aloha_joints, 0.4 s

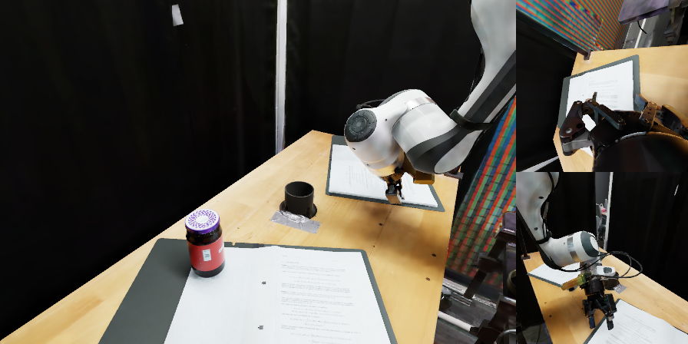R joints 18 29 -13 -126 -48 124 30, 464 -113 55, -18 -72 -67, -31 69 -66, 88. Camera 358 661 474, 55 -67 -50, -77 -63 -1
[0.306, 0.515, -0.223, -2.198, -0.843, 2.162, 0.530, 1.00]

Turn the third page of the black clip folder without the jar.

[0.309, 0.536, -0.228, -2.208, -0.881, 2.212, 0.579, 1.00]
